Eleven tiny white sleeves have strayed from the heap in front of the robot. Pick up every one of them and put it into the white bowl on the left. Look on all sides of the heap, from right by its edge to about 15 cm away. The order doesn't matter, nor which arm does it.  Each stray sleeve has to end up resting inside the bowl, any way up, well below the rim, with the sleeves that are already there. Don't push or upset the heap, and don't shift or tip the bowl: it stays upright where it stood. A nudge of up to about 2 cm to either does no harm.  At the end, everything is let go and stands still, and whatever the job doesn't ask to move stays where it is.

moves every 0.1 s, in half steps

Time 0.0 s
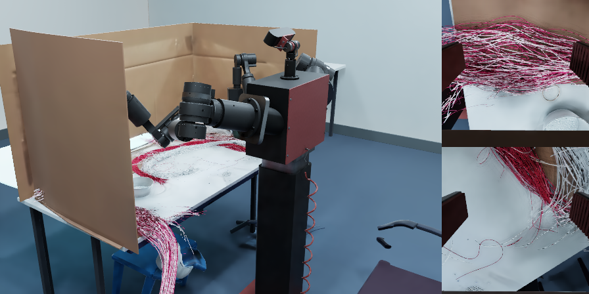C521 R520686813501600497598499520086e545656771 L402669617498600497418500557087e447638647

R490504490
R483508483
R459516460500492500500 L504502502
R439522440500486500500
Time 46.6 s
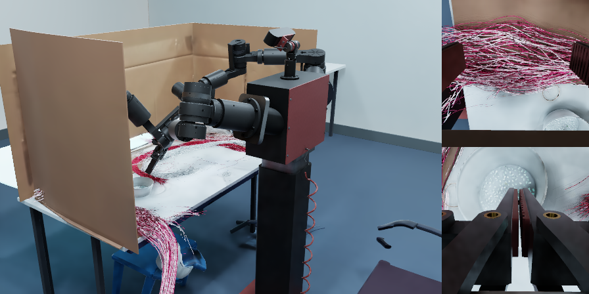C521 R419695691448585487516525596002e520592758 L402669617498600497418500557087e447638647

R448562449502478513500
R475554469500486507500
R490538483501490504500
R497520492
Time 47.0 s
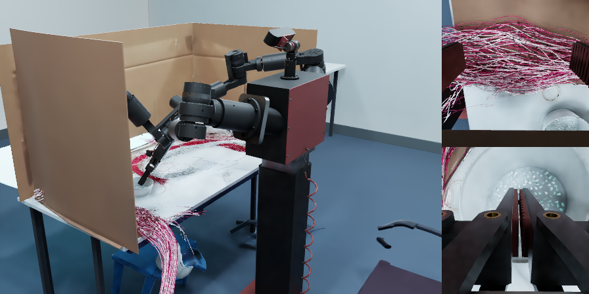C521 R414704685445582482504524597002e519601752 L402669617498600497418500557087e447638647

R500506497
hold
hold
hold
R500500500500500500520
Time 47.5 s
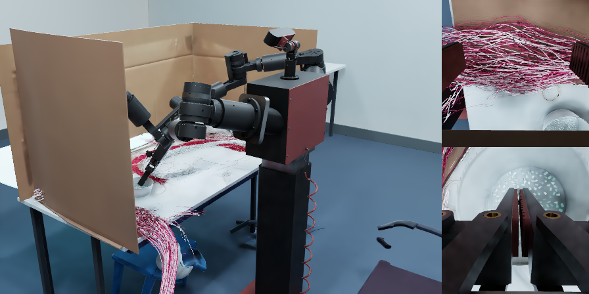C521 R414705685445582482504524597004e519601753 L402669617498600497418500557087e447638647

R500500500500500500520
R505486506500500500515
R510474510
R530452528500498497500
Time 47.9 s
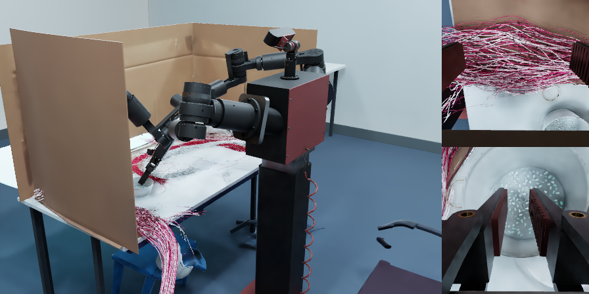C521 R416701686446582482504524597020e520598756 L402669617498600497418500557087e447638647

R550436548504496495500
R576454574508490487500
R594476595512486482500
R599492603512486476500
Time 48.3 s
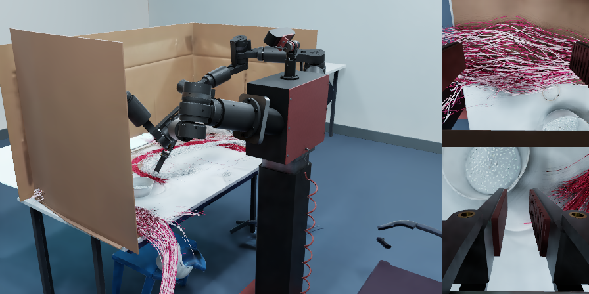C521 R433694701457589483497517598020e523587773 L402669617498600497418500557087e447638647

R602502604514486472500
R603504601514486472500
R601504599514484472500
R601508599514484472500
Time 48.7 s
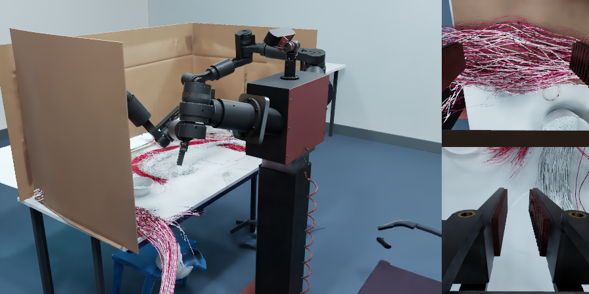C521 R455695722478597490487507599020e529582786 L402669617498600497418500557087e447638647

R603510598514486472500
R600522598514486475500
R599532596512486476500
R585544579510492483500
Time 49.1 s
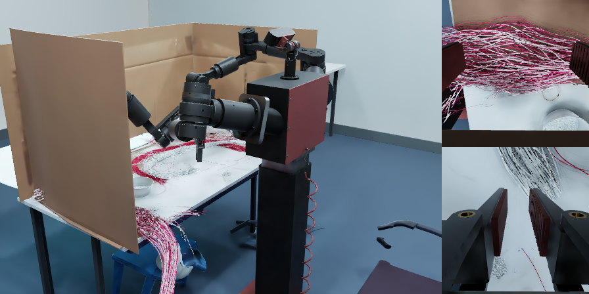C521 R475700742496600498477501597020e534581794 L402669617498600497418500557087e447638647

R568556564506496491500
R544546540
R522534521
R509518509
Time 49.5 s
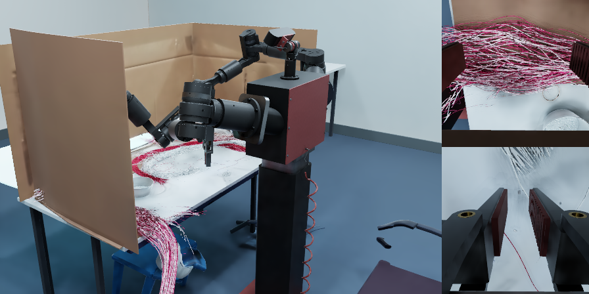C521 R484709749499600500475500597020e537583799 L402669617498600497418500557087e447638647

R502504503
hold
hold
R498508501500502500490
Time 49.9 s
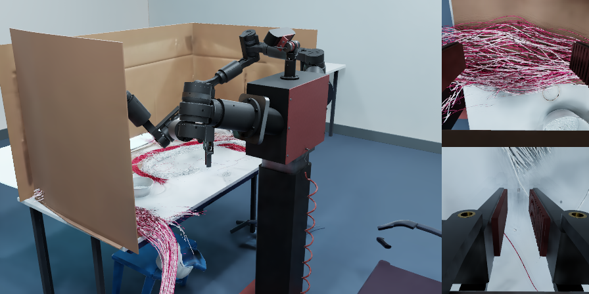C521 R484709749499600500475500597019e537584799 L402669617498600497418500557087e447638647

R497514500500500500490
R500518500502500499493
R500518500
R500516500
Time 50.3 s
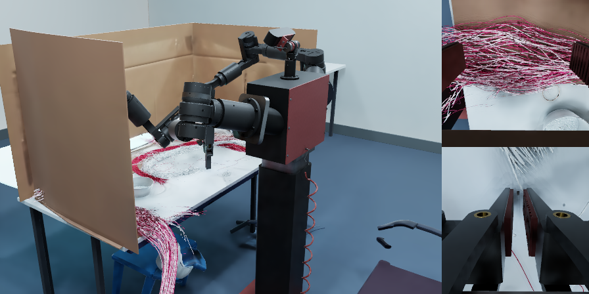C521 R484713749499600501475499597009e536585799 L402669617498600497418500557087e447638647

R500512500
R500508500
R500506500
hold
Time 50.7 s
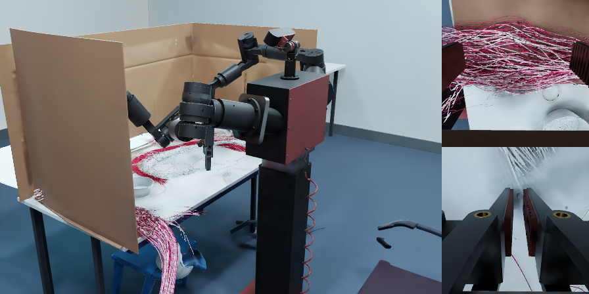C521 R484714749499600501476499597009e536586798 L402669617498600497418500557087e447638647

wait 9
R500502500
hold
hold
hold
hold
hold
hold
hold
R500500500498500501495
R500500500498500501495
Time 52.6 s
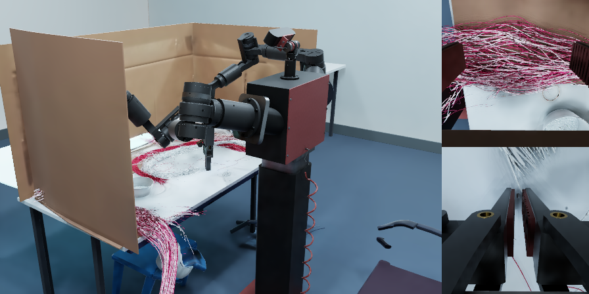C521 R483714750499600501476499597004e536586798 L402669617498600497418500557087e447638647

R500500500500500500495
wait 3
R502494499500500500509
R500488500
R500478500
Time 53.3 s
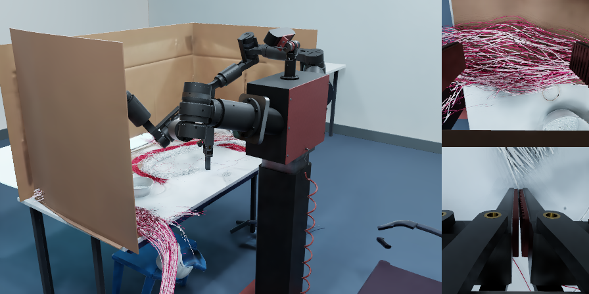C521 R483713750499600501475499597001e536586799 L402669617498600497418500557087e447638647

R499468498
R497480500
R497494500
hold
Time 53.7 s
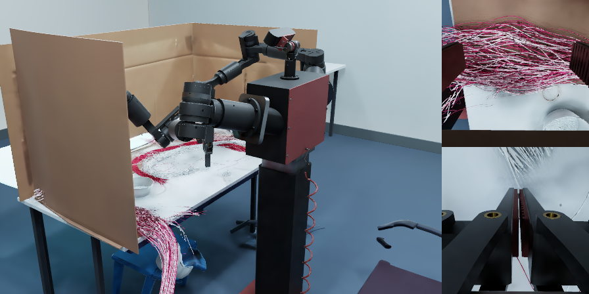C521 R483710749499600500475499597001e536584799 L402669617498600497418500557087e447638647

hold
R493490493498500504500
R485480486495500511500
R463464465495500516500
R442450451494500519500
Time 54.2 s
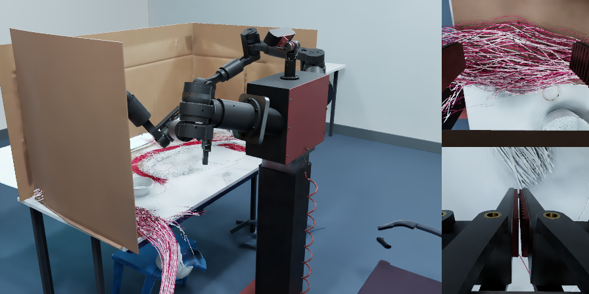C521 R480706747493600498477500597001e538581800 L402669617498600497418500557087e447638647

R418448428494498522500
R403452414492498523500
R398464403491498521500
R395476406492498520500
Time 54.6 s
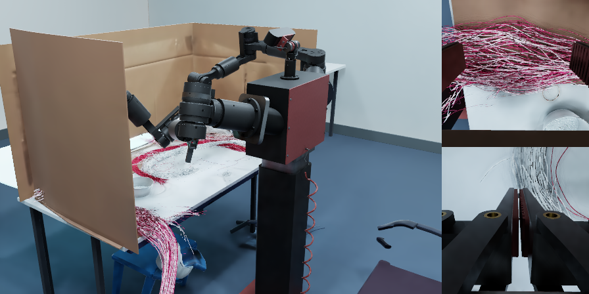C521 R458696727475597492475502597001e532581791 L402669617498600497418500557087e447638647

R395486403494498522500
R396490400494500522500
R396494400492500520500
R397494402492498520500
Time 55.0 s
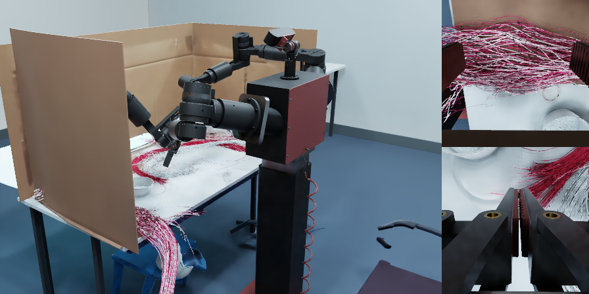C521 R435693707460591487475503597001e524586775 L402669617498600497418500557087e447638647

R396502405494498522500
R396510405492500520500
R419540425495500516500
R439566450495500511500
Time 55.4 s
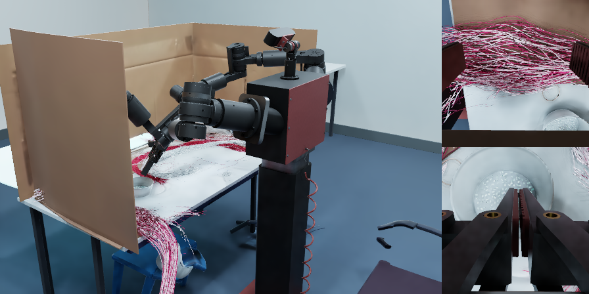C521 R417695691448584483474504597001e520595760 L402669617498600497418500557087e447638647

R467558475497500507500
R485540486496502505500
R495520494
R499506498
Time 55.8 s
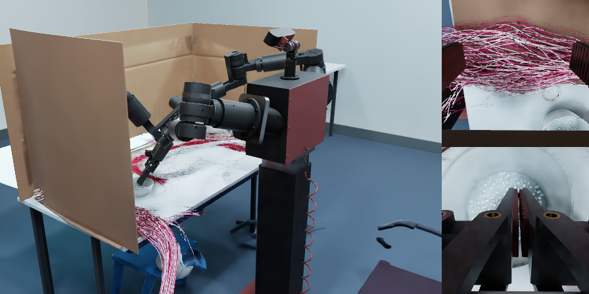C521 R412705688445582482474504596001e520602755 L402669617498600497418500557087e447638647

hold
hold
hold
R500500500500500500521
R500500500500500500521
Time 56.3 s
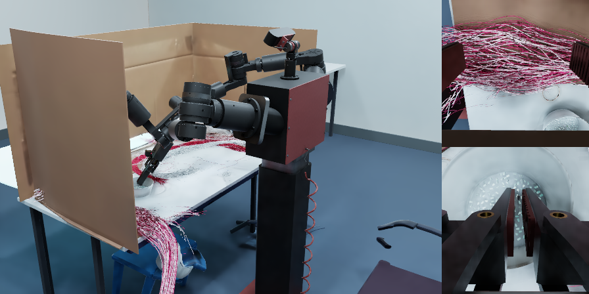C521 R412705688445581482474504597013e520602755 L402669617498600497418500557087e447638647

R507486503500500500515
R512474506
R535454521500502497500
R556436536501506494500
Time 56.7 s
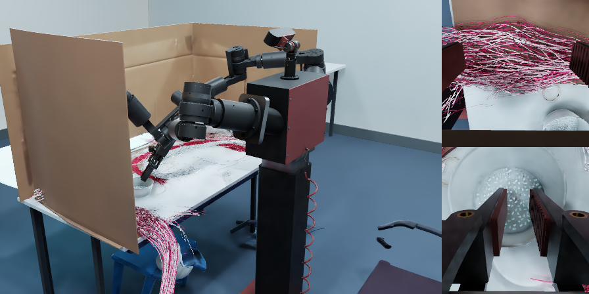C521 R418699690446582482477506597021e520596761 L402669617498600497418500557087e447638647

R584452555502514486500
R610474566501524477500
R620492571502528472500
R620500571502530469500
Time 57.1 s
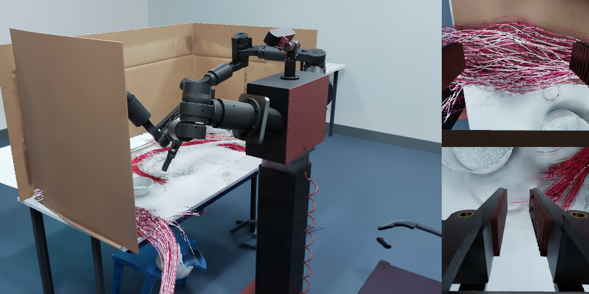C521 R441694704460591491497508600021e523584772 L402669617498600497418500557087e447638647

R620504571502532469500
R622504570499534468500
R622506570499534468500
R620510571499534468500
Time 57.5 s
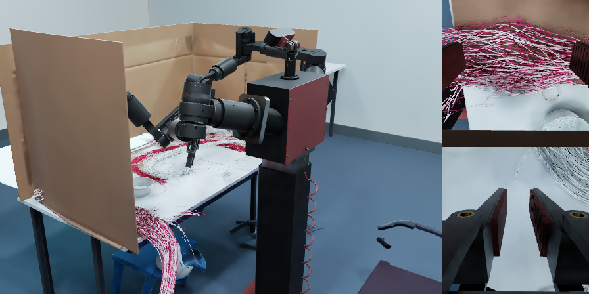C521 R464696716478598498522507597021e526579780 L402669617498600497418500557087e447638647

R619522569501530470500
R619532569500528473500
R599544559500520480500
R578554547499512488500
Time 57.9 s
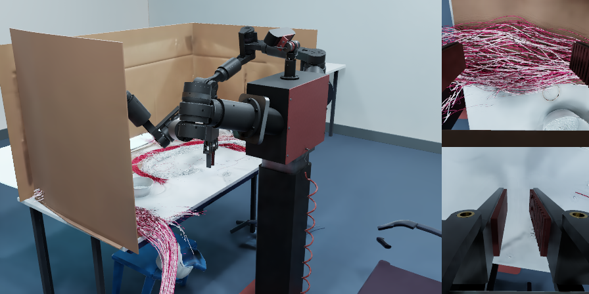C521 R489703731498600500542501591021e532579791 L402669617498600497418500557087e447638647

R550546528501504494500
R527532517
R510516507
R502504503
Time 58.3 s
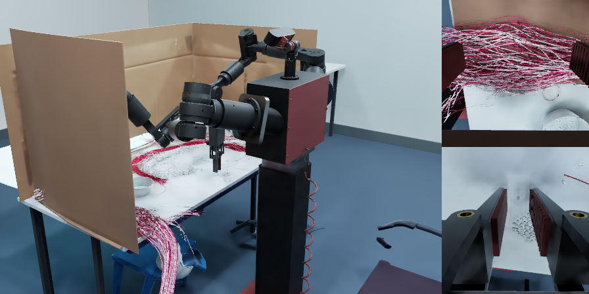C521 R495709734500600501543500590021e533582794 L402669617498600497418500557087e447638647

hold
hold
R498506501500500500490
R498514501500500500490
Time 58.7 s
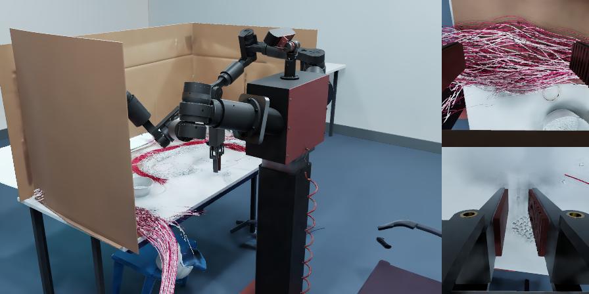C521 R495710734500600501543500590014e533582794 L402669617498600497418500557087e447638647

R498518501500502500493
R500518500
R500516500
R503512500
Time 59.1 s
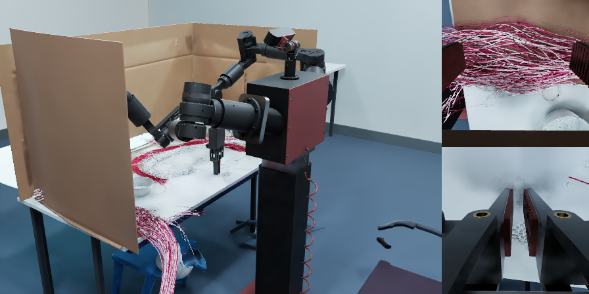C521 R494713734500600500544500590009e533584794 L402669617498600497418500557087e447638647

R501508502
R500506500
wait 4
R500498500
hold
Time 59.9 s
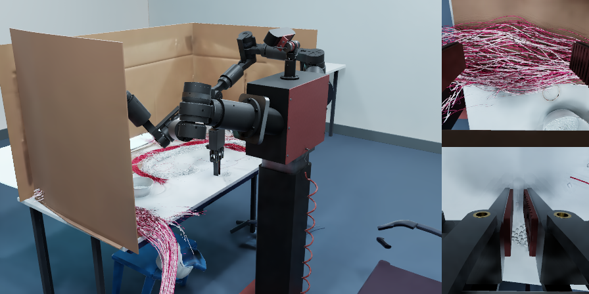C521 R495714734500600501544500590009e532584793 L402669617498600497418500557087e447638647

R500500500500500500495
R498500501500500500495
R500500500500500500495
hold
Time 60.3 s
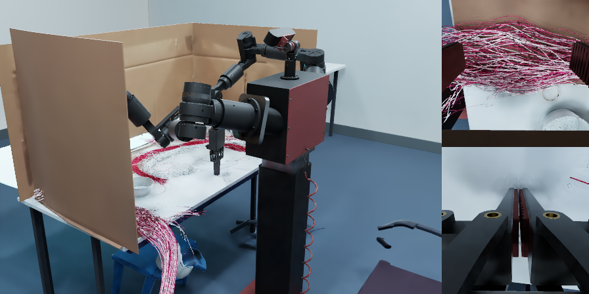C521 R494714734500600501544500590001e532584793 L402669617498600497418500557087e447638647

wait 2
R500494500500500500509
R500488500
R501478502
R500468500
R497480500
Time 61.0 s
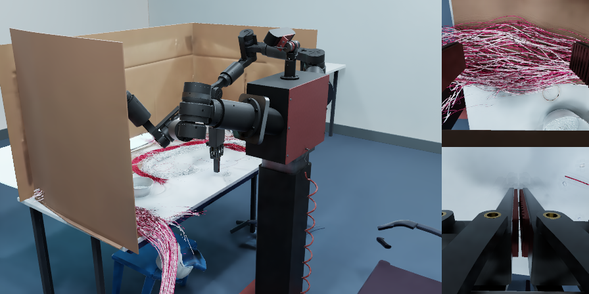C521 R494710734499600500544500590002e533582794 L402669617498600497418500557087e447638647

R497494500
hold
hold
R494492495499496506500
R486484491498494511500
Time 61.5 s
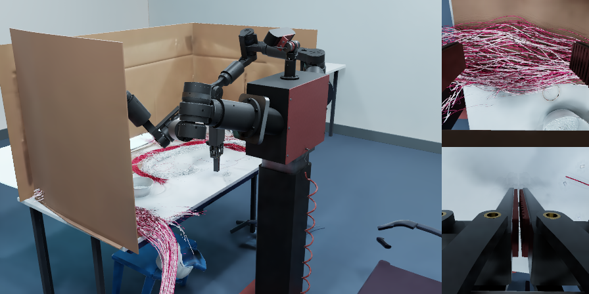C521 R494709734499600500543500590002e533581794 L402669617498600497418500557087e447638647

R462470478497492517500
R442458468497490520500
R419452453496488522500
R402452443496488522500
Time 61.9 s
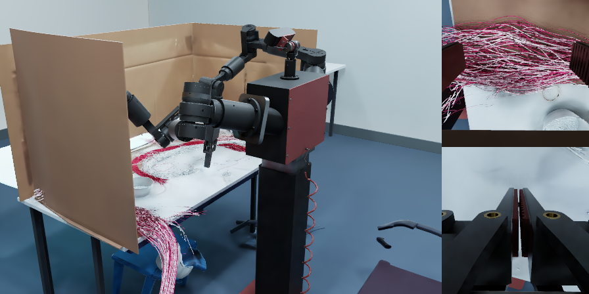C521 R480700726483599497535509593002e533577791 L402669617498600497418500557087e447638647

R394462436496490522500
R390472434496490522500
R389484432496488522500
R389490432495490521500
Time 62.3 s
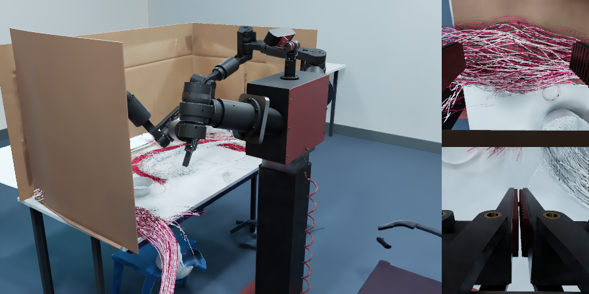C521 R459695714469595493526515595002e528578783 L402669617498600497418500557087e447638647

R389492432495490521500
R389494432498490521500
R391494431498490521500
R390494429495490521500
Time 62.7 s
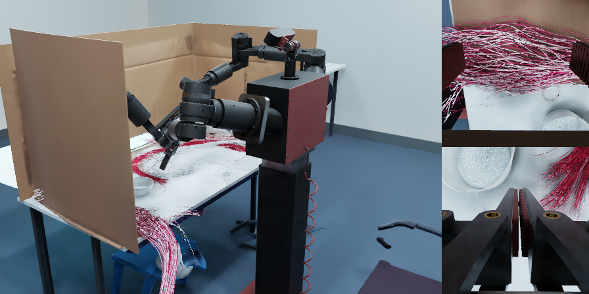C521 R432692698453588487514521597002e522586769 L402669617498600497418500557087e447638647

R394514431495490521500
R399532432495492521500
R427550444496494515500
R448560456497496510500
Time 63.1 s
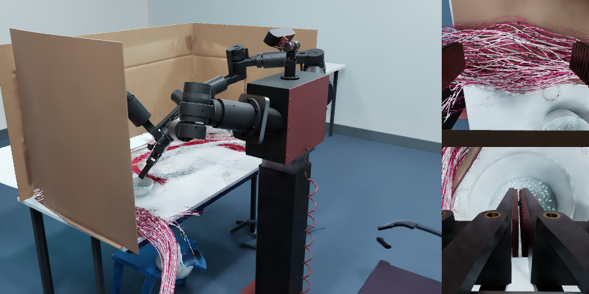C521 R413699686443580482504525597002e519598757 L402669617498600497418500557087e447638647

R470546472499496506500
R487530482
R494516492
R499506498
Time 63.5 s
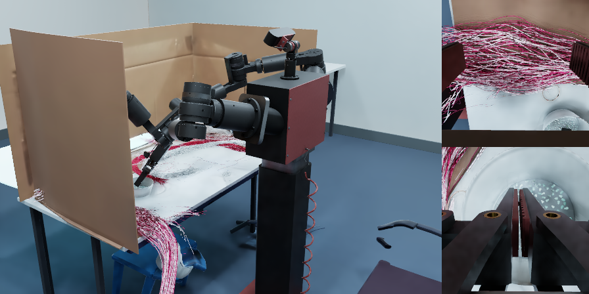C521 R410705683442579481503525597002e519604751 L402669617498600497418500557087e447638647

hold
hold
hold
R500500500498500501520
R500498500498500501520
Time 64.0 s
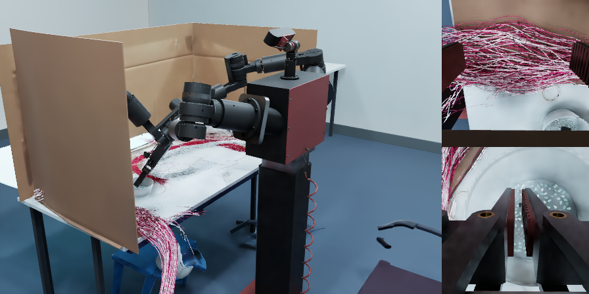C521 R410705683441579480503526597012e519603752 L402669617498600497418500557087e447638647

R507488500500500500515
R511476505
R535454514503496500500
R555438522503494498500
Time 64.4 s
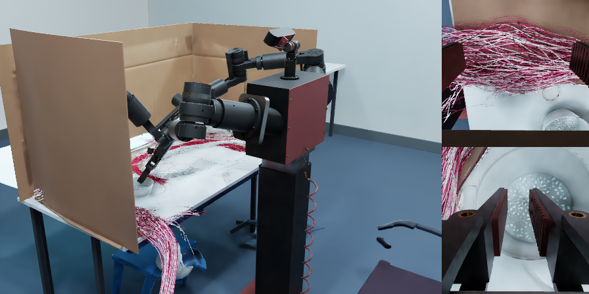C521 R416698684442579480502526597020e520597758 L402669617498600497418500557087e447638647

R587452536509484491500
R614472546514476485500
R625488550517472483500
R627498549518470480500
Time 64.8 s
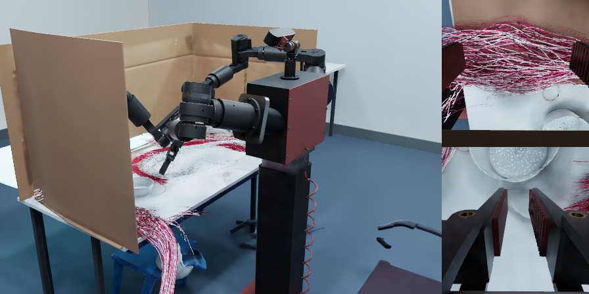C521 R440694692456587480485515598020e523586772 L402669617498600497418500557087e447638647

R628504548518468477500
R627504546520468476500
R629504545520468476500
R629504545520466476500
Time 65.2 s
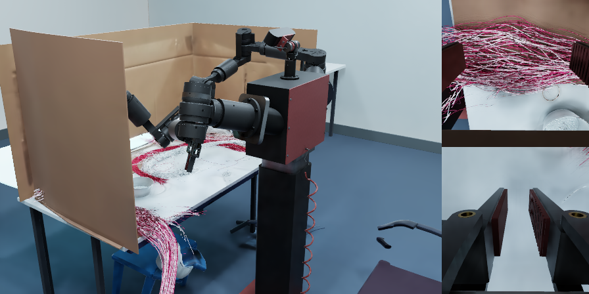C521 R467695702477596485462505592020e526580780 L402669617498600497418500557087e447638647

R627508546520468476500
R629512545521470478500
R626522542518472480500
R625532540514474482500
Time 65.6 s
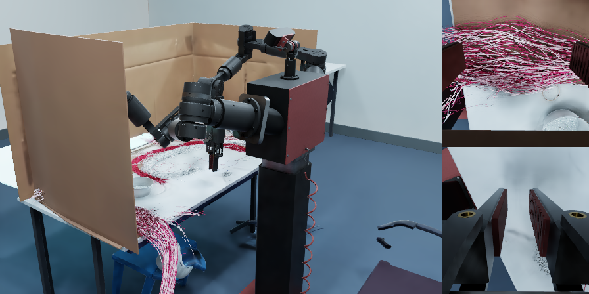C521 R494699711494600496442500582020e528577782 L402669617498600497418500557087e447638647

R603544537511482487500
R581554530505490494500
R552544517
R529532509
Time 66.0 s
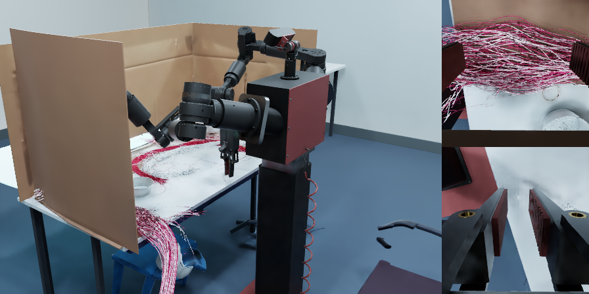C521 R509708716499600500436500577020e528579784 L402669617498600497418500557087e447638647

R512516503
R504504502
hold
hold
